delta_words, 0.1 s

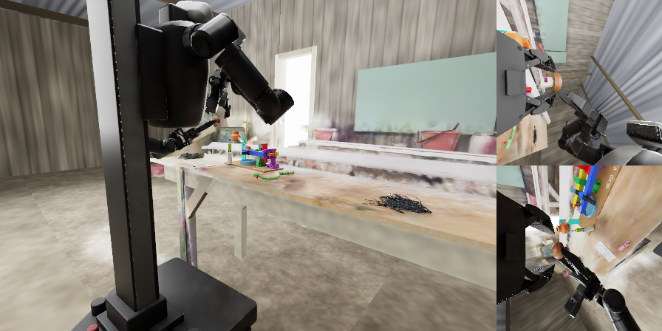R -161 -18 1318, -14 60 79, -97 -26 2, 75. L -173 6 1351, 87 -47 -11, -6 11 -99, 54. Camera 258, 0 18 98, 100 0 0

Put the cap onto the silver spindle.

R right 0 tipaway 0 close 1 L right 3 up 1 near 5 tipright 2 close 15
